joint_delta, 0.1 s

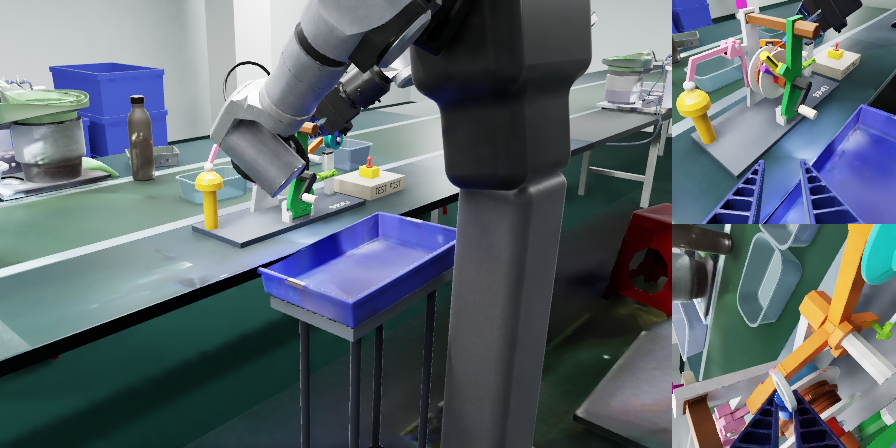R joints -70 -48 74 -119 162 -63 -112, 469 -2 186, 73 29 -62, -49 -40 -77, 12. L joints 55 74 10 -118 0 -41 47, 244 280 204, 65 -71 -27, -74 -67 0, 29. Camera -569 1004 473, 64 -69 -33, -73 -68 1

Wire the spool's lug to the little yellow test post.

R509468488483501520508488 L500500500500500500500501
